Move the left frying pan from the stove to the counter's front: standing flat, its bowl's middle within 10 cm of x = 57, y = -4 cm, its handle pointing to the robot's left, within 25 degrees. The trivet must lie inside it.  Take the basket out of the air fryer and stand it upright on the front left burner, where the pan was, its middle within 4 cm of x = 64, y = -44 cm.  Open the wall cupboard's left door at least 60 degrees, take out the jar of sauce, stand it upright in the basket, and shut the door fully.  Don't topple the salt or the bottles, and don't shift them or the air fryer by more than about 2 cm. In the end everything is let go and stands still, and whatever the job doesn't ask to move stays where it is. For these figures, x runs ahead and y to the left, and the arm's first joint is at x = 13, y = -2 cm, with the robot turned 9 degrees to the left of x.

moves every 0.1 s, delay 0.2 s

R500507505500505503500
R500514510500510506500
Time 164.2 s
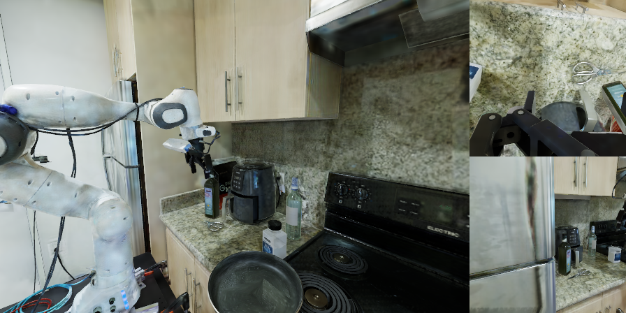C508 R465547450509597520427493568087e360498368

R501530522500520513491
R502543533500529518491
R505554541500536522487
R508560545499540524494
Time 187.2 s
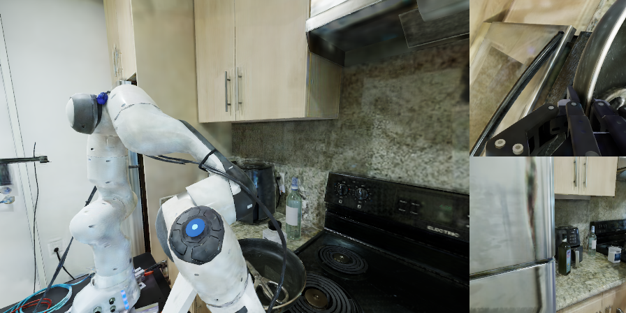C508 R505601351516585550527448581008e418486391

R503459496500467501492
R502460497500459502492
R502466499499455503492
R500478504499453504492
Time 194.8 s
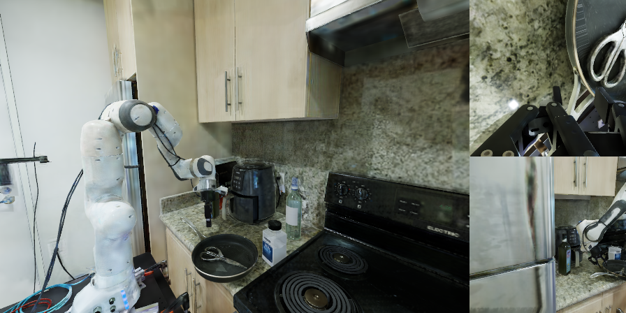C508 R468613470506589454499454411040e408484421

R503474509509551492505
R502473509509551492505
R503473511509552492505
R503473512509552493500
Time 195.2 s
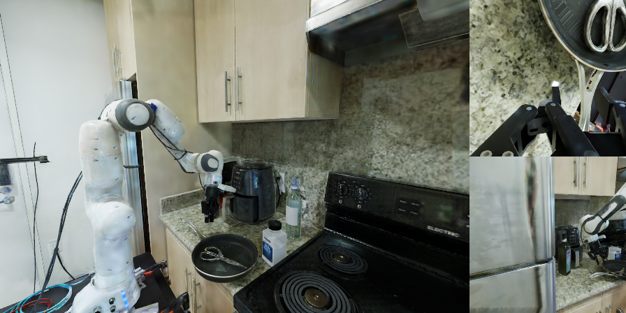C508 R468608473490593466449465421045e408483418

R506474516509552493500
R509475519510552492500
R512476523510552491500
R514477525510551491500
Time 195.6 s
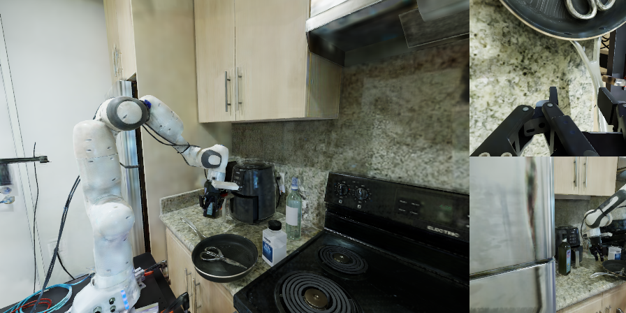C508 R468602478482597481415475453046e405483414

R514479527510551492500
R515480528510552492500
R517481530510552493500
R518481531510552493500
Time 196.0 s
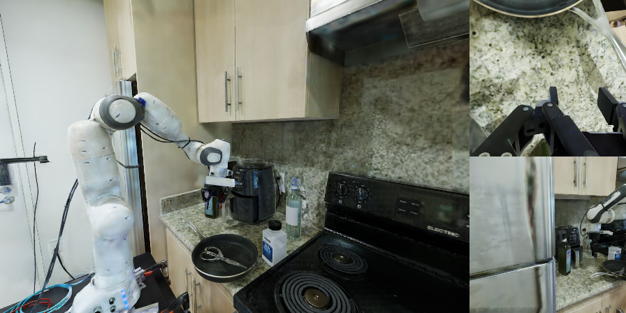C508 R471597486483599498402483491046e403482412

R520481535510552493505
R521481537510552493505
R522482538510550493500
R522483538510548494500
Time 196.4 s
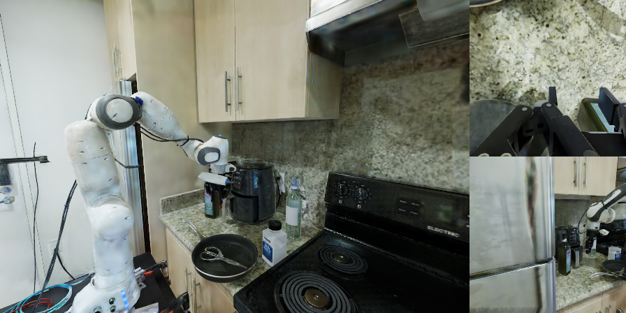C508 R477592499495599515411489543051e401482411

R521486533508541495500
R522490528506536495500
R520493521504528496500
R519494516503521497500
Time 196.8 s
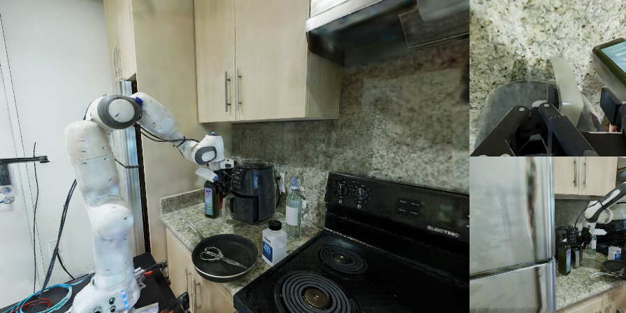C508 R481588510508597524435487575051e401482412

R517495510502514498500
R515496506501509498500
R513496503500506498500
R512497502500504498500
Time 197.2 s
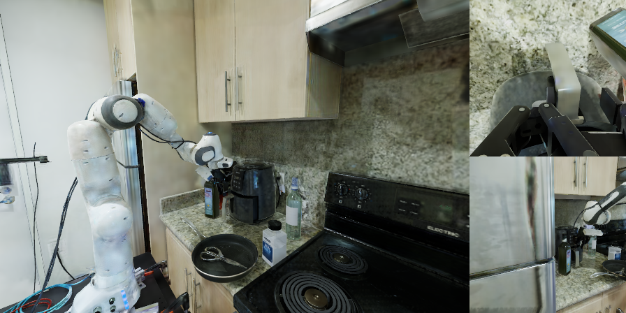C508 R483587514513596525447485584051e402482413

R511496502500503499500
R511497502500503499500
R509497502
R506499501
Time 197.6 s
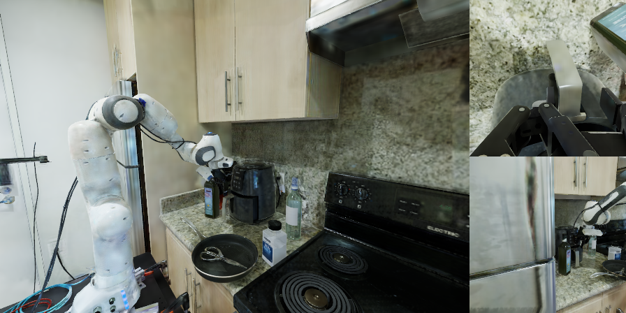C508 R484587514514596525449486585051e402482414

R502500501
hold
hold
hold
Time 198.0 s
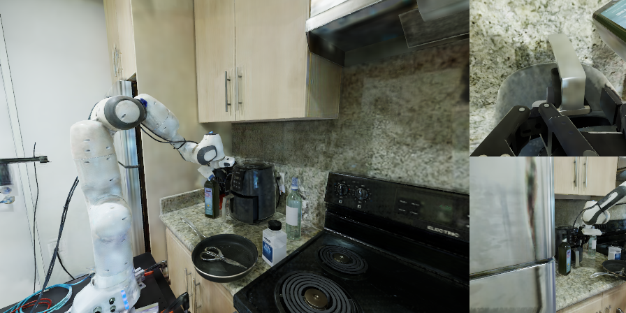C508 R486586515515596525450486585051e403482415

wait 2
R501507500
R503514502500499500500
R506529505498498499500
R508542508497498498500
R509546510496498497500
R508545511495499497500
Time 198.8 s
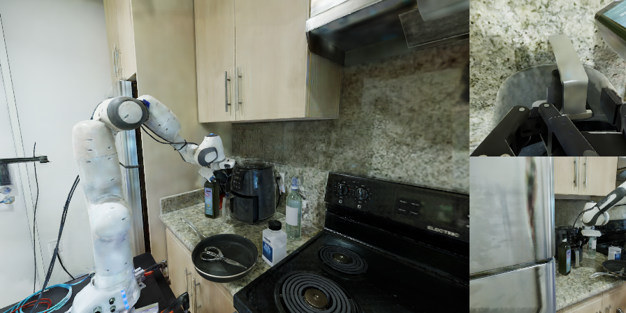C508 R487591515516596523449488585051e406483417

R506535510496500497500
R505525510497500498500
R503513509
R502505507
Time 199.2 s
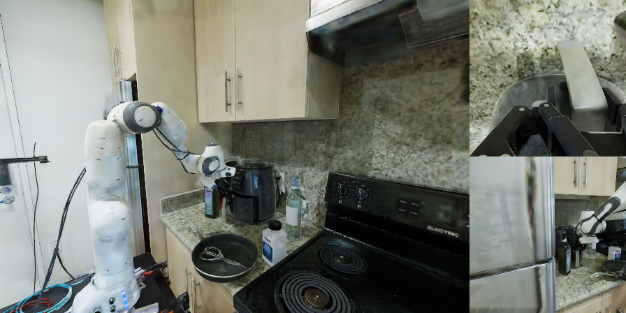C508 R489604517518597518448494585051e412485423

R500500505500500499460
R499499504500500499460
R499499503500500499460
R498500502500500500461
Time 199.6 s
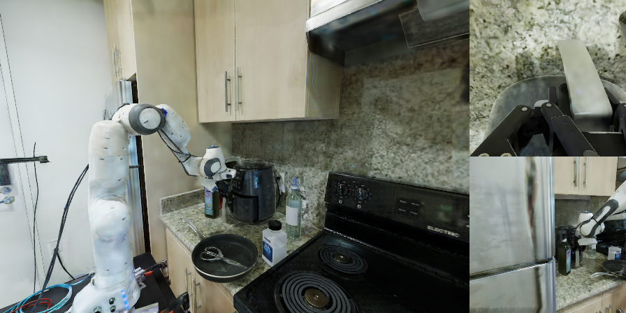C508 R489605518519597517448495585038e414486425

R500501500500500500468
R500501500500500500468
R500501500500500500468
hold
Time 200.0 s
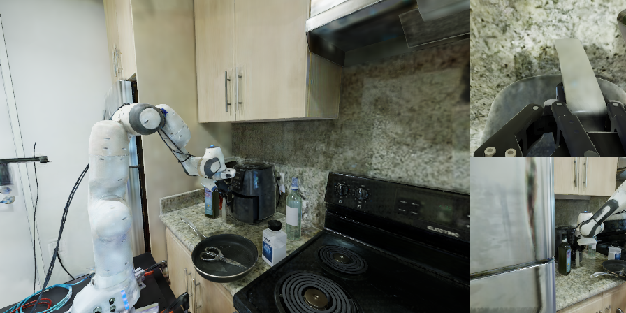C508 R489605518519597517448495585031e414486425

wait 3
R499500496500497500490
R498500492500494500490
R497499486500490500490
R495499480501487500490
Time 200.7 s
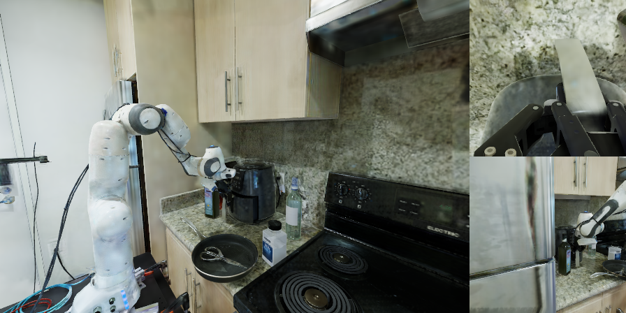C508 R489605518519597517448495585031e414486425

R493499474501485500490
R490498470501485500490
R488498466500485500490
R488497463499485500490
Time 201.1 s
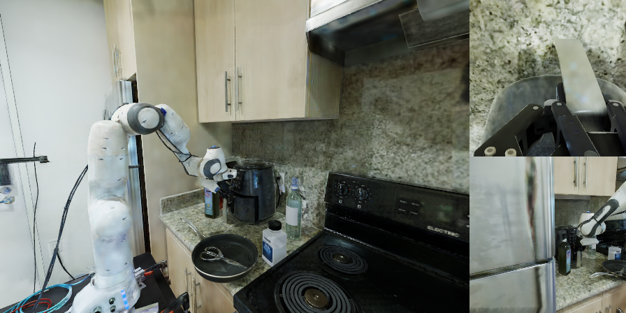C508 R490605516518596520439495579031e414486424

R487497460499486500490
R488496458499487500490
R488495456499488500490
R489495455499488500490
